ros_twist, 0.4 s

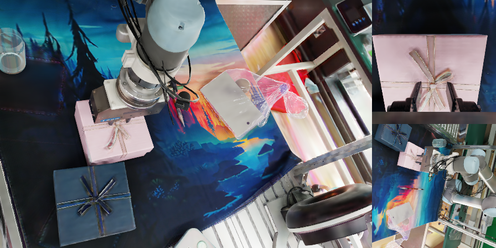R 553 -142 95, 0 0 -100, 7 100 0, 34. Camera 798 -377 761, -24 50 -83, 38 84 39

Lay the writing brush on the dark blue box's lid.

twist: {linear: {x: -0.023, y: 0.051, z: 0.063}, angular: {x: -0.01, y: 0.01, z: 0.06}}
gripper: {position: 0.040}
